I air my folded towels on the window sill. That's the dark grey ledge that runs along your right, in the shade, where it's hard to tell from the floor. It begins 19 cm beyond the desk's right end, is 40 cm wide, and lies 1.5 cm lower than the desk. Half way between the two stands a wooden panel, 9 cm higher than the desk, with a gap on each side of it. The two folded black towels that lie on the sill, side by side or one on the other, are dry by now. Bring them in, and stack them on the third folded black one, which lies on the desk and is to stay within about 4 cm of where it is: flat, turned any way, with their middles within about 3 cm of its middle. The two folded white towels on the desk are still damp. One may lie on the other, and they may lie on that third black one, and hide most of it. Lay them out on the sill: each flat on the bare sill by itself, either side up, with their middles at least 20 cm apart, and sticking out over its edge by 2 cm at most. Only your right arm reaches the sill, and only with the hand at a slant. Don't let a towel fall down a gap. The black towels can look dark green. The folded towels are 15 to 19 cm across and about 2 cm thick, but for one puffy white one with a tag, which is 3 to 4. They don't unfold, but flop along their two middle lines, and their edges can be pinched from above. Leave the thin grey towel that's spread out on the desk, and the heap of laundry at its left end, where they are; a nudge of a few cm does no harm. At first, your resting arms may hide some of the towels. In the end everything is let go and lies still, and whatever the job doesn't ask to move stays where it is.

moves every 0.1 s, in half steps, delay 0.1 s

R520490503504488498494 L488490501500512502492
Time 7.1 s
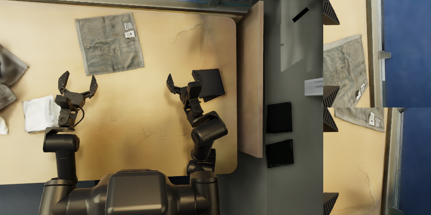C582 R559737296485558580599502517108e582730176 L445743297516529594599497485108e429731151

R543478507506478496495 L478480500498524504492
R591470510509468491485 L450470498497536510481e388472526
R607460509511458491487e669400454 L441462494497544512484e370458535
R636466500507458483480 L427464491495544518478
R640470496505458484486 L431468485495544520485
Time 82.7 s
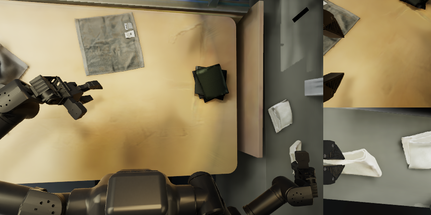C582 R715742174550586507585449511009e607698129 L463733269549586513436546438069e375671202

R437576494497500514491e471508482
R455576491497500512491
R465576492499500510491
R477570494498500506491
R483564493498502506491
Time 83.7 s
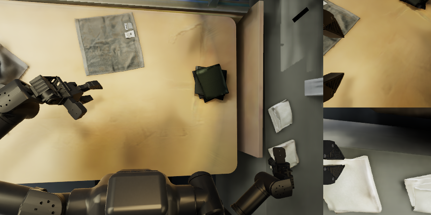C582 R704764174541591506590459511009e600703127 L463733269549586513436546438069e375671202

R498502496
R498502496
R498502496
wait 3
R500500500500500500531
R500500500500500500531
R500500500500500500526
R500500500500500500511
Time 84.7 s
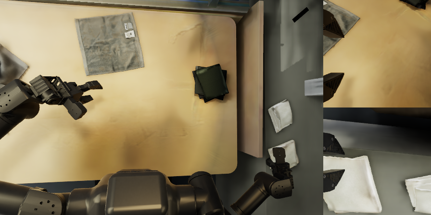C582 R703764173541591505590459511036e600703127 L463733269549586513436546438069e375671202

hold
hold
hold
hold
R492466499500500500477
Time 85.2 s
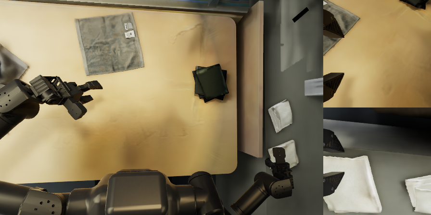C582 R703764173541591505590459511039e600702127 L463733269549586513436546438069e375671202

R484430497500500500477
R476392496500498498504
R466376494500498498513
R474396494500500496536
R482424495500500496528e500462474
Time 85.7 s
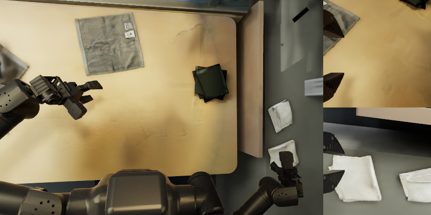C582 R696742172541591506590459512040e599696121 L463733269549586513436546438069e375671202

R488462499500500498519e503472484
R498484498498500500507
hold
hold
hold
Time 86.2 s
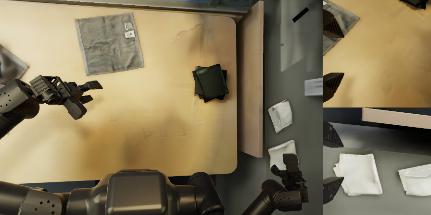C582 R695737172541591505590459512059e599692119 L463733269549586513436546438069e375671202

hold
hold
hold
hold
hold
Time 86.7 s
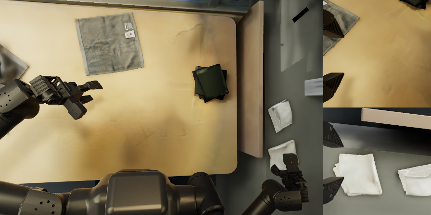C582 R695737172541591505590459512059e599692119 L463733269549586513436546438069e375671202

hold
hold
hold
hold
hold
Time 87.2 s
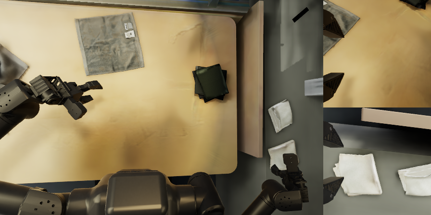C582 R695737172541591505590459512059e599692119 L463733269549586513436546438069e375671202

hold
hold
hold
hold
hold
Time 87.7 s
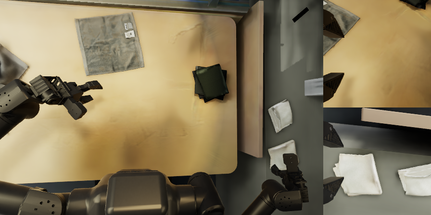C582 R695737172541591505590459512059e599692119 L463733269549586513436546438069e375671202

done
